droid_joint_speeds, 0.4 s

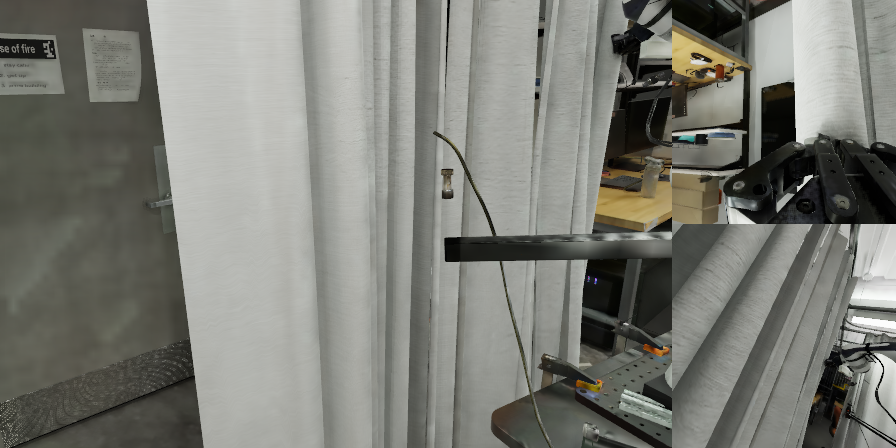R joints 78 -22 -114 -96 11 162 -34, 594 -536 578, 80 -32 -50, 38 93 1, 6. Camera -302 865 548, 83 -47 -30, -50 -87 0

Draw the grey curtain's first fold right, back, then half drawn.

[0.15, -0.06, -0.15, 0.12, -0.11, -0.02, 0.10, 1.00]
